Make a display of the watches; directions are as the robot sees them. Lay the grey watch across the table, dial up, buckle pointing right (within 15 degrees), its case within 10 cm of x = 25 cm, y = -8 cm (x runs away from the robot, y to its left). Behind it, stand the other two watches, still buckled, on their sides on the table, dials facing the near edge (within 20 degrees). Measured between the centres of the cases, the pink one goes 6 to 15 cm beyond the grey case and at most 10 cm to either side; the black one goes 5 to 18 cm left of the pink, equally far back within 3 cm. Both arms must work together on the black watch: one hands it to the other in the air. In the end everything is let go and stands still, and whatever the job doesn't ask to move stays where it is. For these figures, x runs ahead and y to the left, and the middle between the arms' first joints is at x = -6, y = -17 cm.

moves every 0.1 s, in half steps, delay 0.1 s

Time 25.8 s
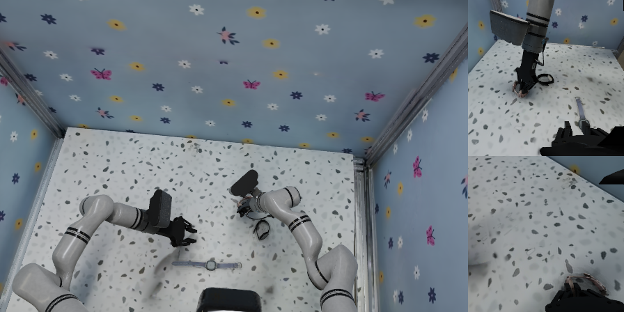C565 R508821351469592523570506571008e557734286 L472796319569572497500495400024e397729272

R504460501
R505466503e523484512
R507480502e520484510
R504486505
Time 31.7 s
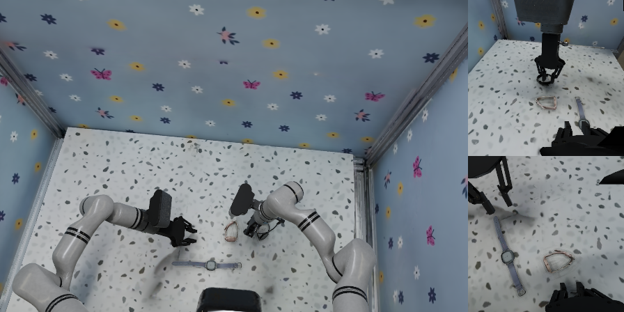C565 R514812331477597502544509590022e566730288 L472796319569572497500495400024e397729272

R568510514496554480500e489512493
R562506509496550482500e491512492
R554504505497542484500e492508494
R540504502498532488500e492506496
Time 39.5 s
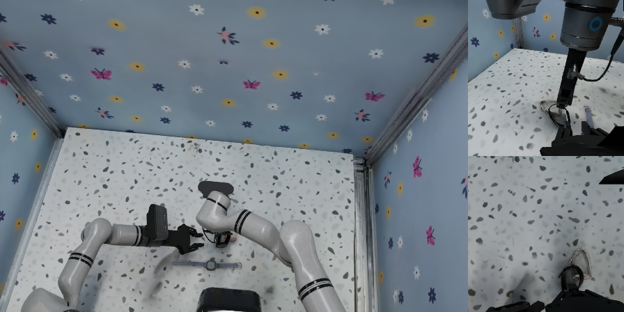C565 R490809325500600507600500491000e534713294 L477806318580558512517496402024e401740259

L522522495497486484500
L516518497498490488500
L513516500501490489500
L512516498499490490500
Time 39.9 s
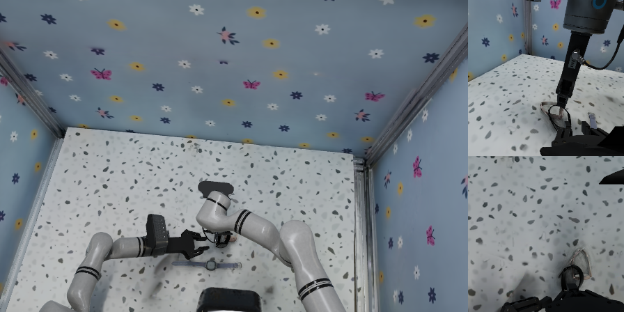C565 R490809325500600507600500491000e534713294 L481811317585549519525493404024e406746254

L510512499499492490500
L508510498499494492500
L509510495498494492500
L510510497499494492500
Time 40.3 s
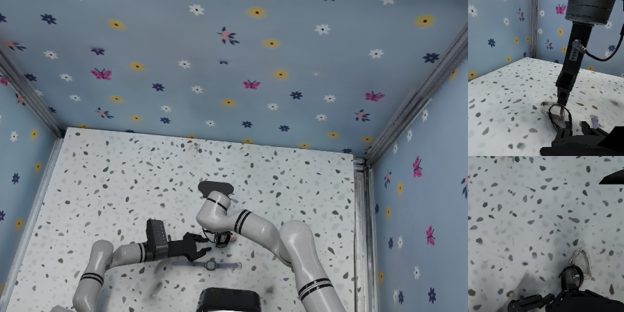C565 R490809325500600507600500491000e534713294 L482813317587544523530491405024e410749252

L508508498500496494500
L506504498
hold
hold
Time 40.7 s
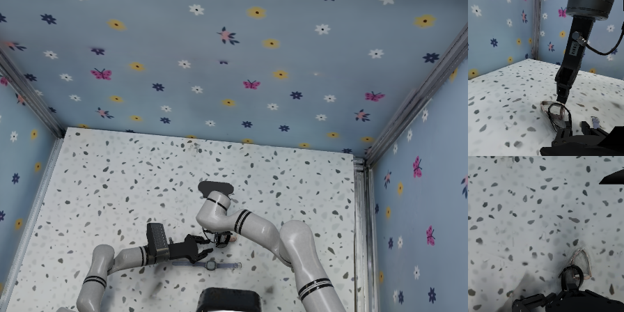C565 R490809325500600507600500491000e534713294 L483815316587542525532490406024e412750251

hold
R498494501504494499514
R496488501508488498506
R495482504512478498506
R494476506516472497500
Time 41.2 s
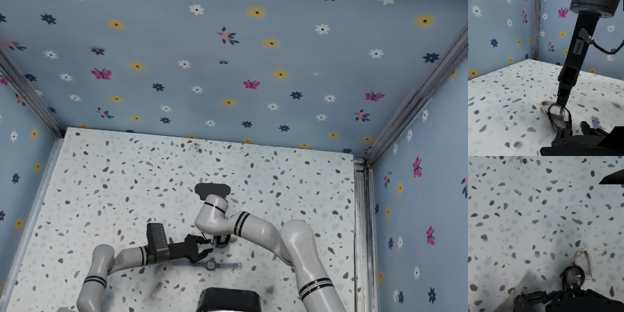C565 R488807325500599511600500499007e534712295 L484815317587542525532490406024e412750251

R492474509518472496508
R492474509517472494506
R494478508513478496506
R496482506511484496500e500474506
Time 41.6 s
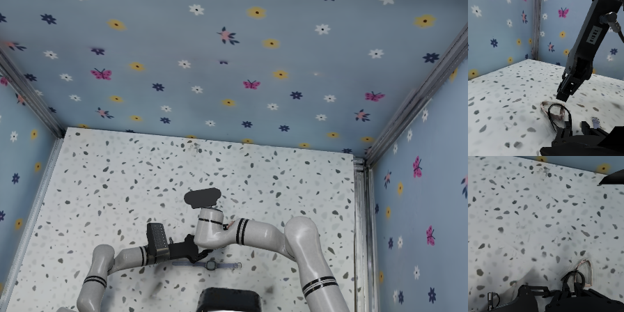C565 R486803326500598522598496519013e537709296 L484815317587542525532490406024e412750251

R499490504506446485500e496472506
R497494503503404476500
R501496502502400474500
R500496500501400472500
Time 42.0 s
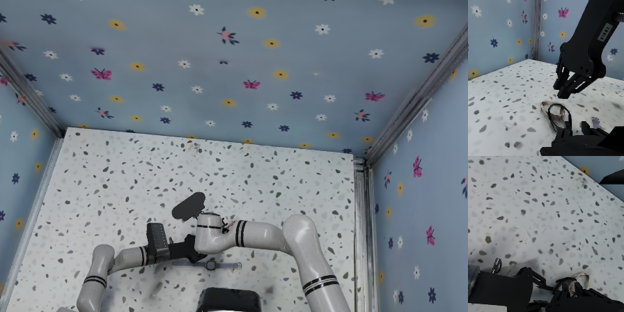C565 R486801326499597526575483564015e536705297 L484815317587542525532490406024e412750251

R498496501500400473500
R499498503500400473500
R501498504502400474500
R500498500502398474500
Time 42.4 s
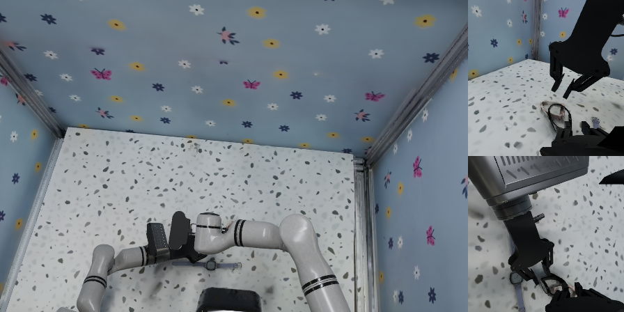C565 R486801326500597526501474597015e535703297 L484815317587542525532490406024e412750251

R500498500500398473500
R500498500500400473500
R501496502502402474500
R501496502502400474500
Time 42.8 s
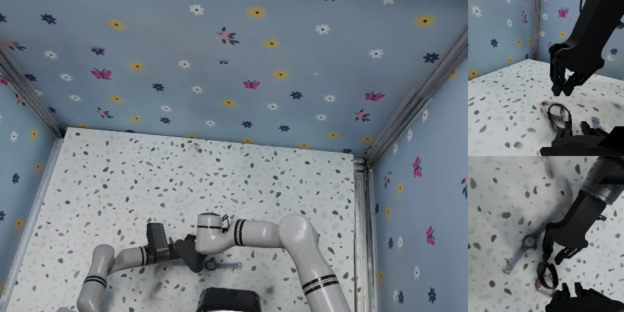C565 R486801326499597526427482566015e535701297 L484815317587542525532490406024e412750251

R501498502501398472500
R500498500501400472500
R498498501499446485500
R498498501499492498500
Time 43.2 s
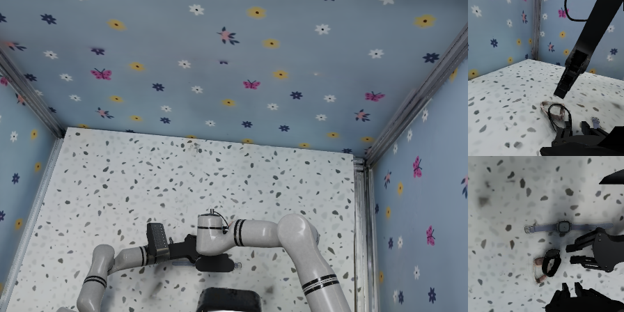C565 R486801326500597526400500500015e535699297 L484815317587542525532490406024e412750251

hold
hold
hold
L503506501501496497500
L507512502503494495500
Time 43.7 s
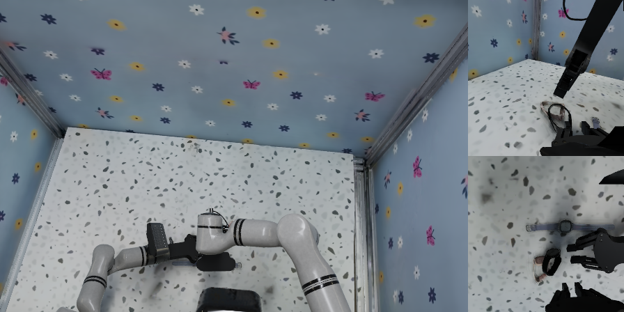C565 R486801326500597526400500498015e534699297 L484815317587541526532490406024e413751251

L516520503504492492500
L523522505506492492500
L520512502502496493500
L520506502
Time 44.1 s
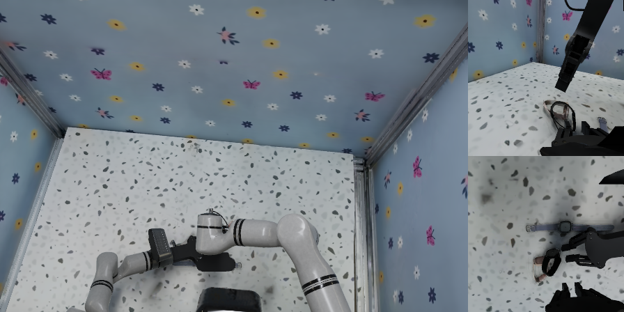C565 R486801326500597526400500498015e534699297 L486819318588536531537492407024e418753252

L517506507501498497500
L517506507
L515506506
L513506506
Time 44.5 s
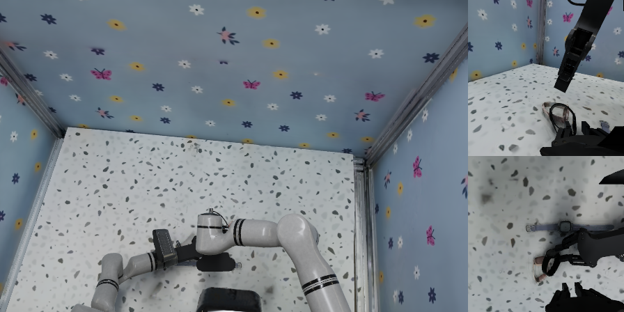C565 R486801326499597526400500498015e534699297 L489820318588535532537492408024e421753254

L513506506
L508504506
L508504504
L508504504
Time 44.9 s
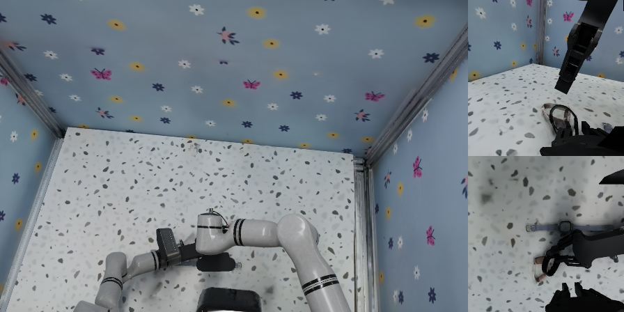C565 R486801326499597526400500498015e534699297 L492821319588535532537492408024e422753256

L505502503500498500477
L501502502501498502477
L498502501501500502489e490496501
L497504499498500501494e491496505
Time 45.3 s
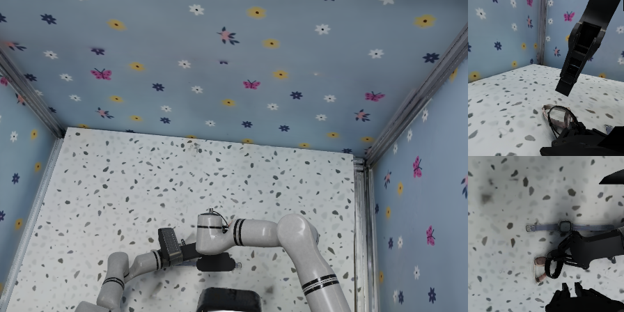C565 R486801326499597526400500498015e534699297 L493821319588535533537492408007e423754256

L490502508500498500494
L494502502501500502494
hold
L497504499
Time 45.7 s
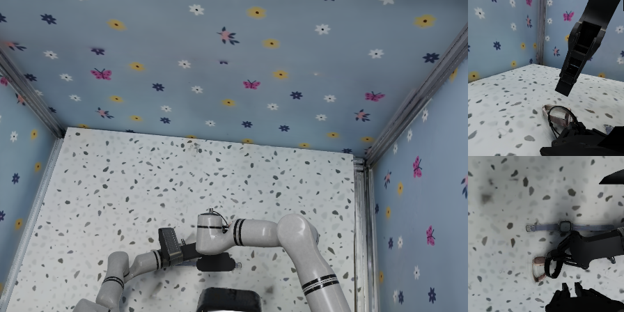C565 R486801326499597526400500498015e534699297 L493821320588535532537492407007e422753256

L494502502
hold
hold
hold
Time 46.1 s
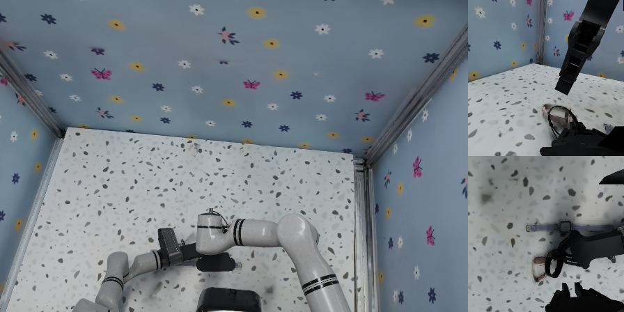C565 R486801326499597526400500498015e534699297 L493821320588535533537492408007e422753256

hold
L498494501
L496486501
L491474499499500503494
L487468498497502505494
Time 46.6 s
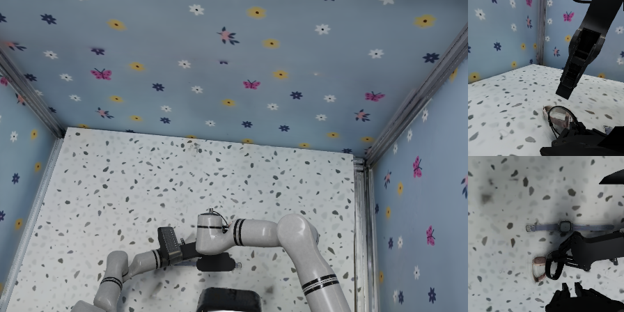C565 R486801326499597526400500498015e534699297 L492819320588536532537492407007e419753255

L479478500499506515494
L477488501497510524494
L476490504499512528494
L473494507497514530494
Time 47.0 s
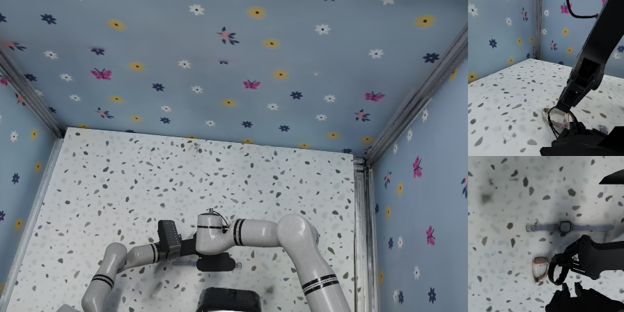C565 R486801326499597526400500498015e534699297 L490814320584547526533493406007e411749253

L475492508497516530494
L475490508499516530494
L477490507499516530494
L475490508497518530494
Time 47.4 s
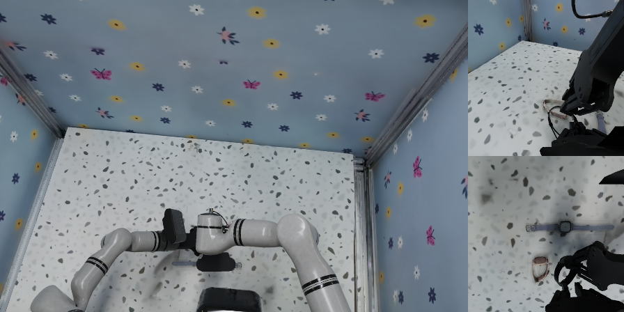C565 R486801326499597526400500498015e534699297 L485813320575565516525495403007e403741262

L478488509497518528494
L481490506495516525494
L488492502497512516494
L490494501497512516494
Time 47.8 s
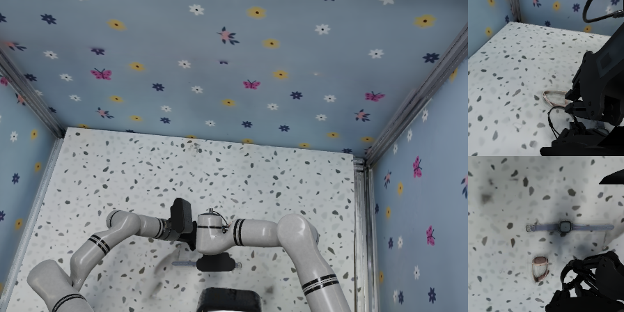C565 R486801326499597526400500498015e534699297 L481812322563578506515496401007e402732273

L487496500495512518494
L490492503497512516494
L490496501496510514494
L492496501495508512494
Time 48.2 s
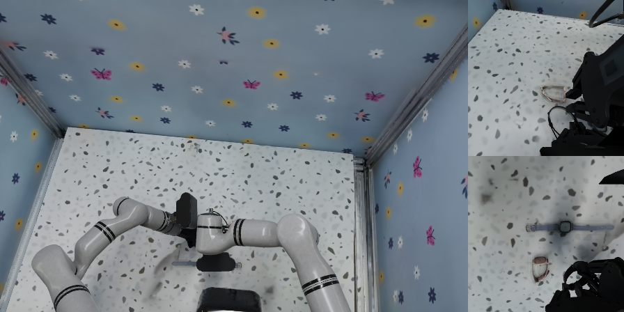C565 R486801326499597526400500498015e534699297 L479811322553584500508494400007e404728280

L496496499497504505494
hold
hold
L501500496
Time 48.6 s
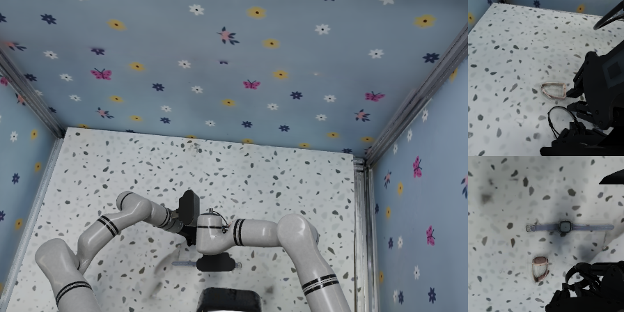C565 R486801326499597526400500498015e534699297 L478810322550586497506494400007e405726283

L501500496
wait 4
R501504502
R501508504504500501500
R500516506506500500500
R499520504506500500500
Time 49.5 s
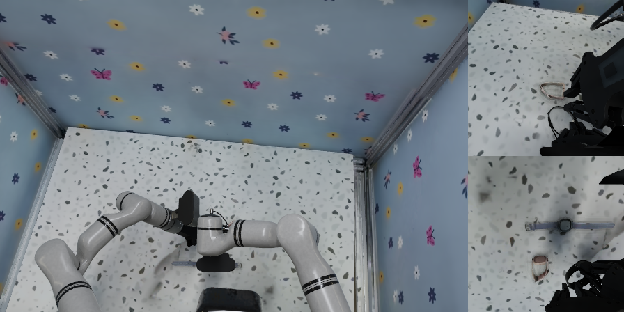C565 R486802327499596528400500499016e534699297 L478810322550586497506493400007e405726283

R499516503
R501516502504500501500
R499518504506500500500e501526497
R499518503e501528497
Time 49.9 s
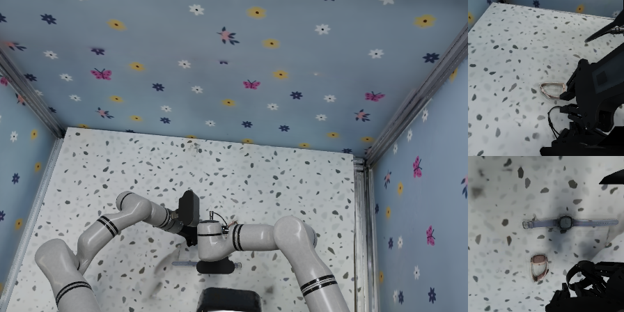C565 R486805328499595532400499499016e533701297 L478810322550586497506493400007e405726283

R502514499502500499500
R503512503
R503514501
R501512504
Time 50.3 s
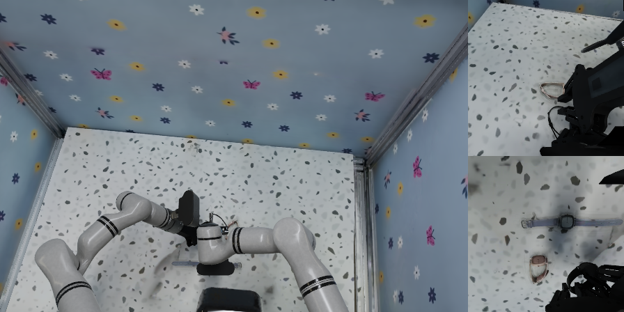C565 R486807329499594534400499499016e533704296 L478810322550586497506493400007e405726283

R501512502
R501510502502502499500
R502508499
R501508502e506516498
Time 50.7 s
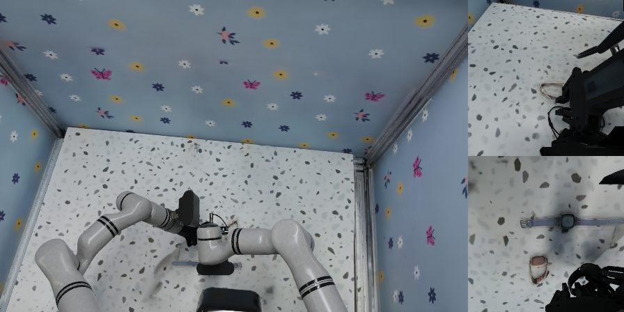C565 R486809329499594534400499500016e533706296 L478810322550586497506493400007e405726283

R501508502e508518498
R504510501
R503510501
R501510502
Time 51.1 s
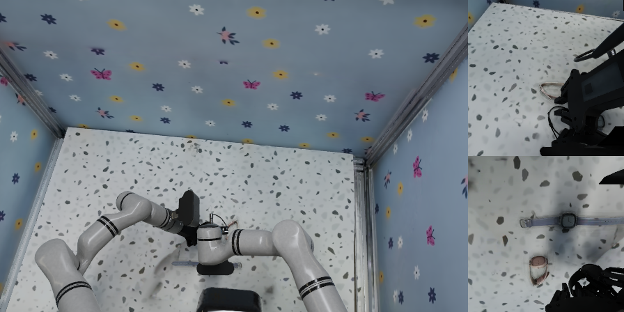C565 R486810330499594534400500500016e533708295 L478810322550586497506493400007e405726283

R501510502
R503508501
R503508501
R501510502
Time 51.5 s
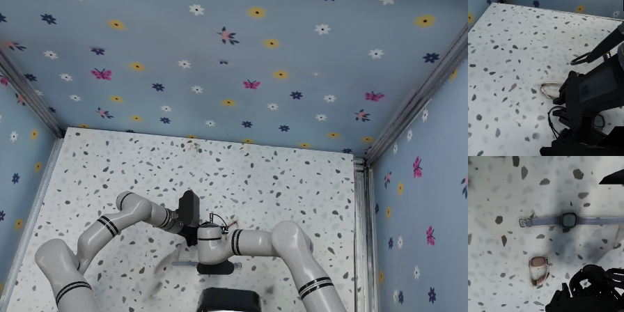C565 R486812330499594534400499500016e533709295 L478810322550586497506493400007e405726283

R501508502
R502506499500500500485
R502504499500500500485
R502502499500498500495
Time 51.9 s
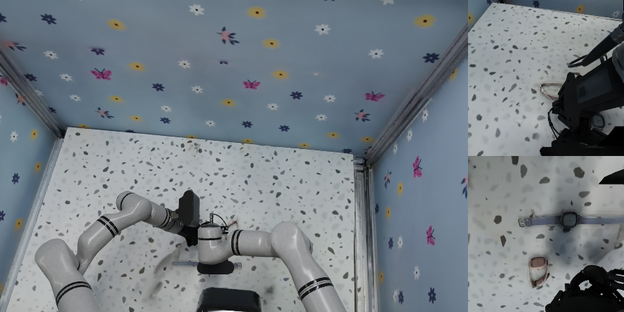C565 R486813331499594534400499500006e533710295 L478810322550586497506493400007e405726283

hold
hold
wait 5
L501500502500500500514
L500498500500500500507
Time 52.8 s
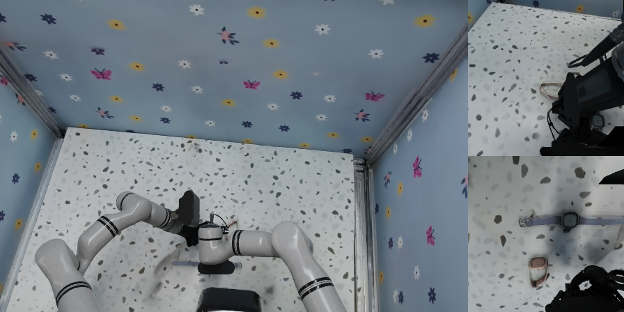C565 R486813331499594534400499499005e533710295 L478810322550586497506493400008e405726283

hold
hold
L494494502
L490488503
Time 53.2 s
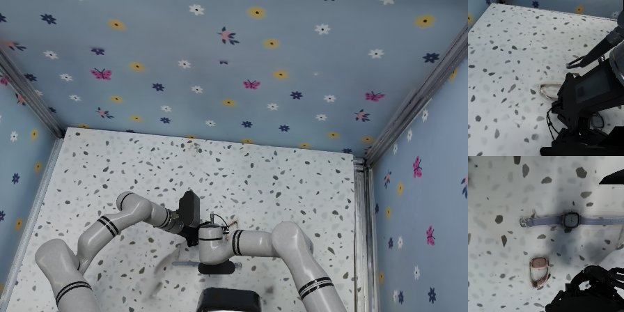C565 R486813331499594534400500499005e533710295 L478810322551586497506493400013e405726283

L482478502
L473470500
L456464502501500502511
L441462500501500502511
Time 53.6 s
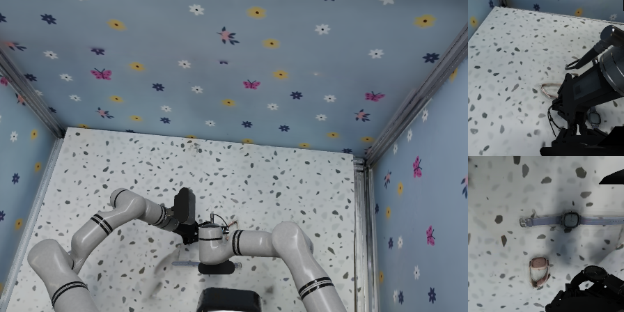C565 R486813331499594534400499499005e533710295 L475805322551586497505493400015e402723282

L434462503499500503518
L431462501499498503513
L448472500500498500512
L461484498498500501506
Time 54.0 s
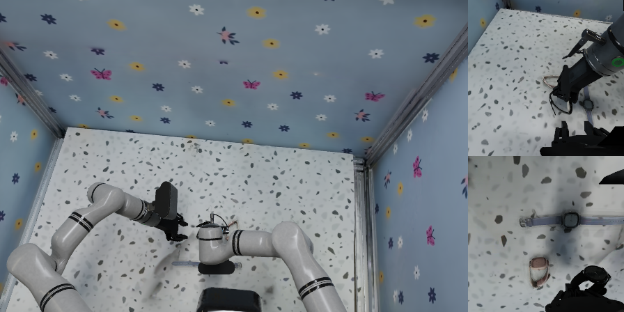C565 R486813331499594534400499499005e533710295 L463797323551586497506494400035e396717280

L480492498
L494496500
hold
hold
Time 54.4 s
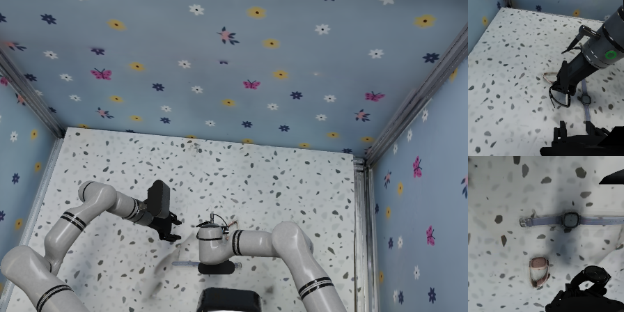C565 R486813331499594534400499499005e533710295 L459795323550586497506493400039e394716278

R498504501
R498508501
R498516501
R500522500
R502524499499500503497
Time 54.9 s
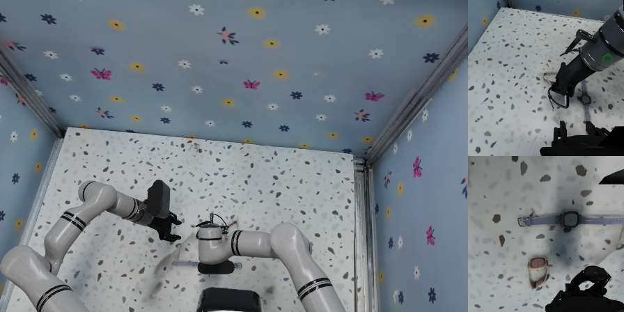C565 R486815331499594535400499499005e533711294 L459795323550586497506493400039e394716279

R502526499
R503526501
R500526500
R499526498
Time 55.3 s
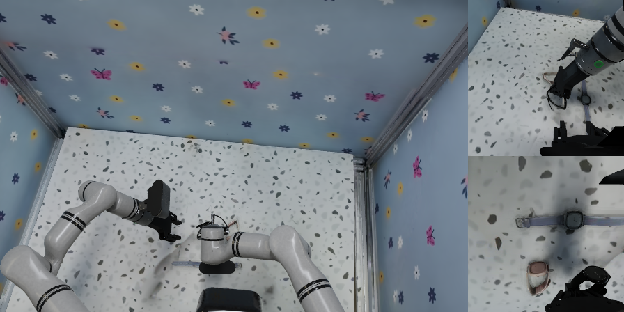C565 R486819332498594534400498499005e533715293 L459795323550586497506493400039e394716279

R501524497
R501522497e504524492
R501520497e504522492
R503516495
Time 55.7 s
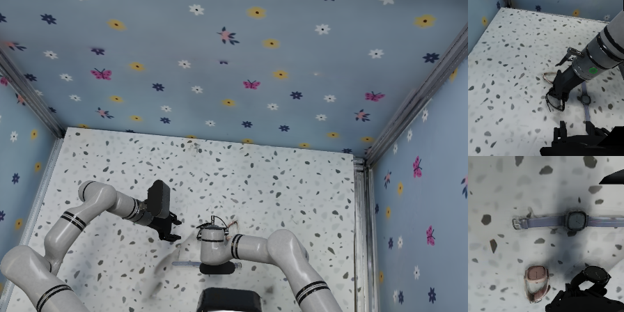C565 R486823332498594534400498499005e532718291 L459795323550586497506493400039e394716279

R501512497
R502506499501500502514
R501504497501500502513
R501502502500500500509
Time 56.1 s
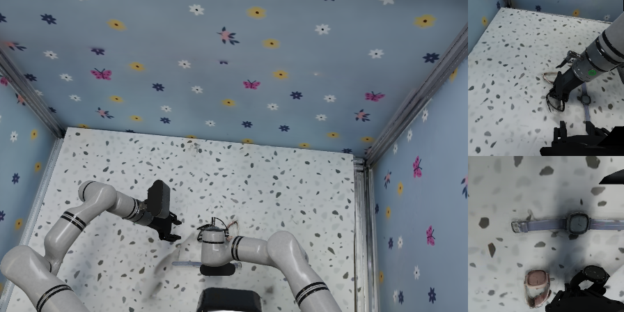C565 R486825331497594534400498499011e532719291 L459795323550586497506493400039e394716279

R503500501
R500492494
R501484491
R509464495
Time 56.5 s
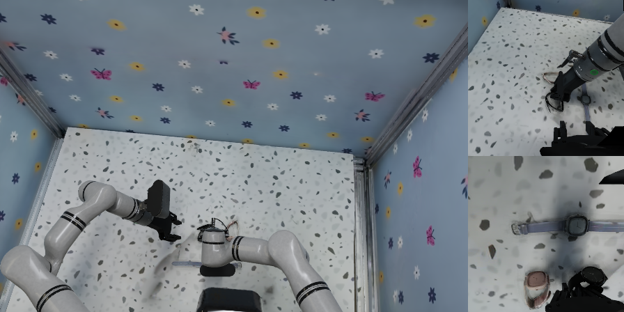C565 R485824330497594534400497499016e533718292 L459795323550586497506493400039e394716279

R515450493
R530434496502500499512
R545424496502500499512
R553422502502502499516
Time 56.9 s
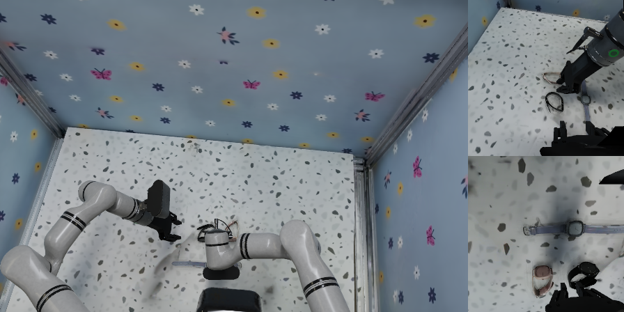C565 R489813327496594533400497498024e539711296 L459795323550586497506493400039e394716279

R553426502502502499510
R540446502501502497509
R530466501499504498505
R513484500
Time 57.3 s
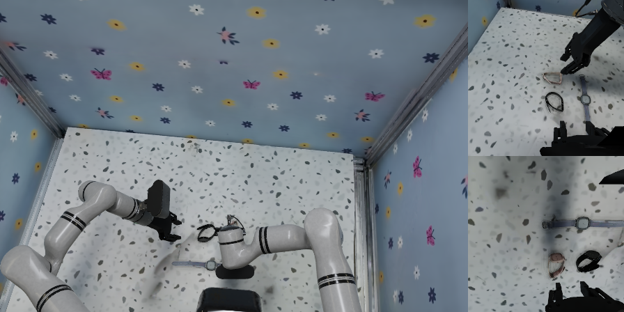C565 R498800326497594534400498498038e549702300 L459795323550586497506493400039e394716279

R505494503
hold
hold
hold
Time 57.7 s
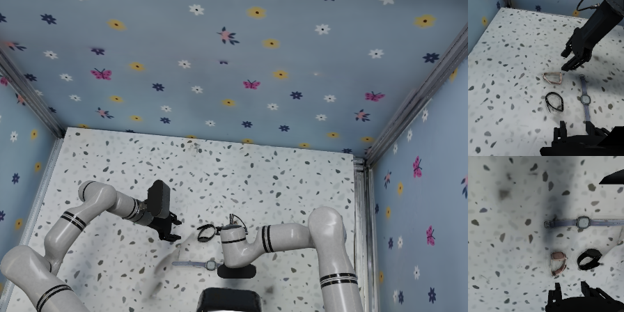C565 R499799326498594534400498499040e550701300 L459795323550586497506493400039e394716279

hold
hold
hold
hold
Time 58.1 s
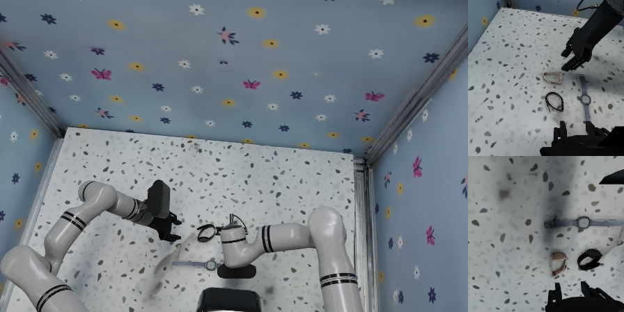C565 R499799326498594534400498499040e550701300 L459795323550586497506493400039e394716279

hold
hold
hold
hold
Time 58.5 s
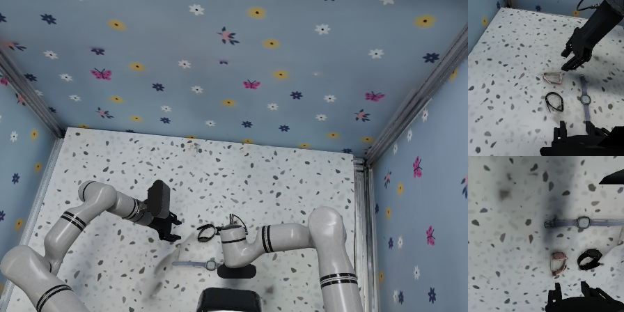C565 R499799326498594534400498499040e550701300 L459795323550586497506493400039e394716279

hold
hold
hold
hold
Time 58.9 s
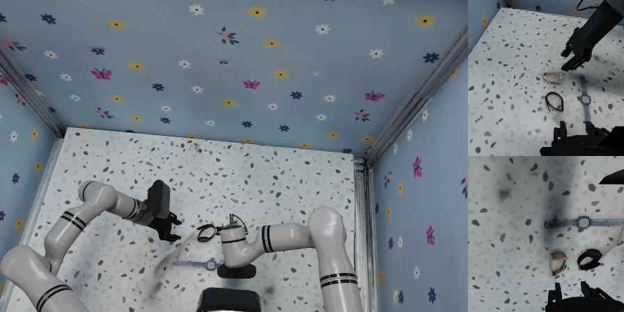C565 R499799326498594534400498499040e550701300 L459795323550586497506493400039e394716279

done
